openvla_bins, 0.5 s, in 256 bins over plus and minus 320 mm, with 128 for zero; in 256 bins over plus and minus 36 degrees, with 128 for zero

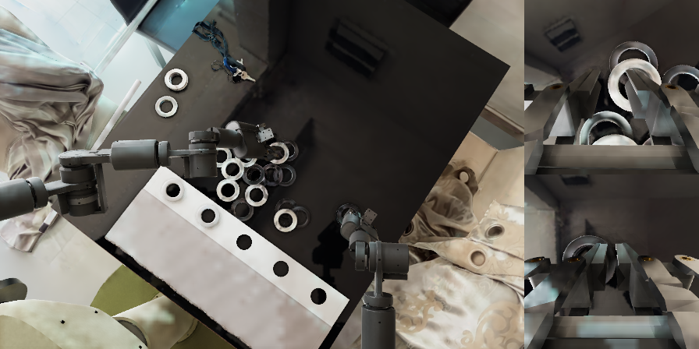R 274 125 1171, 22 -12 97, 80 59 -11, 9. L 35 -91 1214, 50 -2 87, 36 92 -18, 29. Camera 1202, 0 -19 -98

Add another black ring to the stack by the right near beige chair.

128 128 129 128 128 128 22 129 130 130 128 128 128 101
